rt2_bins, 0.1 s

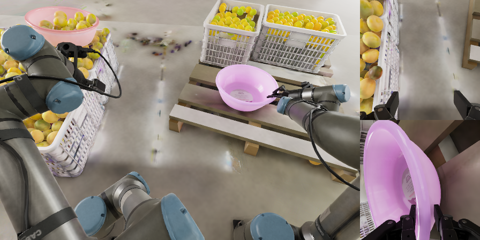R 632 -448 214, 52 52 -68, -48 -48 -73, 32. L 372 366 434, 49 1 -87, 1 -100 0, 88. Camera -117 5 911, 63 3 -78, 8 -100 2

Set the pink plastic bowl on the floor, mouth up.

0 128 128 128 128 128 128 255 128 128 128 128 128 128 0
